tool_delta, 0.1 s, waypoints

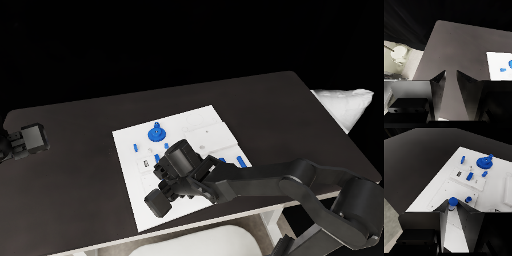R -75 646 407, -54 71 45, 64 0 77, 12. L -428 507 404, -25 81 53, 90 -1 44, 22. Camera 708, 0 72 69, 100 0 0

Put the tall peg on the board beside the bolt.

R498500502500500500493 L500499501500500500501
